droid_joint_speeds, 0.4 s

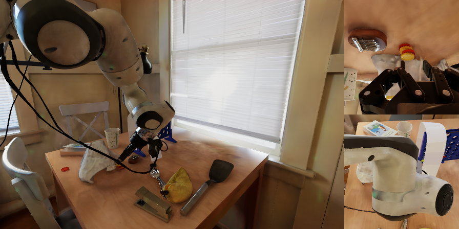R joints -34 48 41 -107 4 120 -125, 514 163 55, -42 53 -74, -81 -59 3, 44. Camera 174 -503 434, 70 68 -23, 70 -71 0

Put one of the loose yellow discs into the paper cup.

[-0.01, 0.01, 0.00, 0.00, 0.00, 0.01, -0.01, 0.50]
